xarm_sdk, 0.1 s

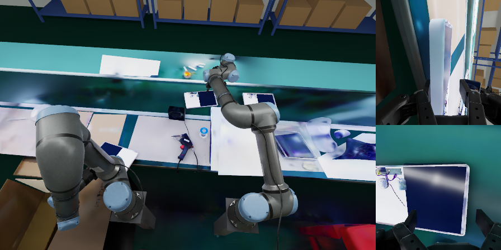R 850 -150 62, -5 23 -97, 20 -95 -23, 88. L 227 505 44, 87 -29 -40, 39 -9 92, 46. Camera -186 -10 1079, 57 2 -82, 7 -100 2
right.set_servo_cartesian([850.2, -149.7, 62.2, -166.7, -0.2, 12.0])
right.set_gripper_position(850)
left.set_servo_cartesian([227.3, 505.1, 43.6, 113.6, 1.9, 72.2])
left.set_gripper_position(447)

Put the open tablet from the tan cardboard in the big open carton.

right.set_servo_cartesian([850.2, -149.8, 62.4, -166.7, -0.2, 12.1])
left.set_servo_cartesian([226.5, 506.2, 59.1, 113.8, 1.6, 72.2])
left.set_gripper_position(318)
